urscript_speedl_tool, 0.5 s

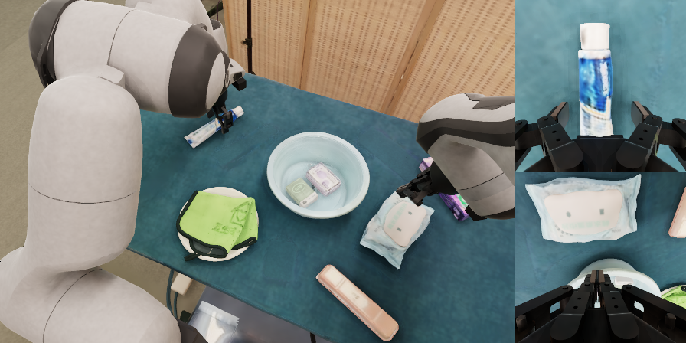R 317 642 375, -30 92 25, -69 -2 -73, 1. L -124 792 706, -2 100 0, 61 1 -80, 72. Camera 823, 0 83 55, 100 0 0

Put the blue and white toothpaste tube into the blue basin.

speedl(in_tool([0.093, 0.001, 0.068, -0.04, -0.20, -0.09]), a=5) # right
rq_move(254) # right
speedl(in_tool([0.000, -0.001, 0.000, 0.00, 0.00, 0.00]), a=5) # left
rq_move(39) # left
